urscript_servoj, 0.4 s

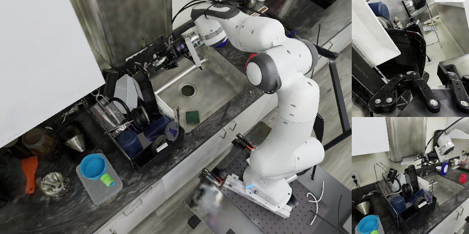R joints -31 27 12 -103 71 97 -14, 648 28 466, 21 95 -24, 49 11 87, 42. Camera 69 466 1367, 32 -32 -89, -70 -71 0
servoj([-0.5412, 0.4702, 0.2147, -1.8052, 1.2349, 1.6966, -0.2378])
rq_move(133)

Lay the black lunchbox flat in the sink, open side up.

servoj([-0.5342, 0.4764, 0.2040, -1.7957, 1.2365, 1.6926, -0.2321])
